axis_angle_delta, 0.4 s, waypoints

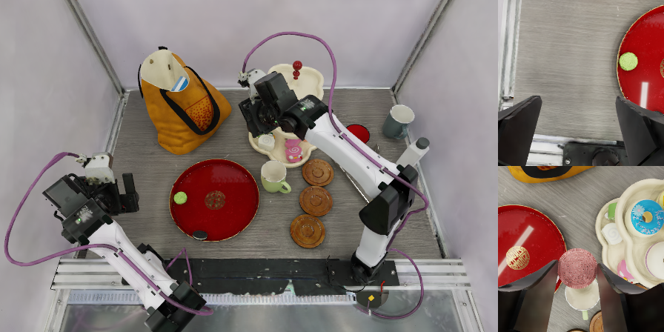R 360 7 275, 61 43 -66, 59 -81 2, 42. L 162 379 213, 76 6 -65, 9 -100 1, 82. Camera -176 13 961, 50 2 -87, 1 -100 -2

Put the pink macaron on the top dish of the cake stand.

right position: 7.5 -10.7 5.5; rotation: 0.05 0.07 -1.00 14.2; gripper: 2.2
left position: 0.0 0.0 0.0; rotation: 0.60 -0.03 -0.80 0.1; gripper: 8.3
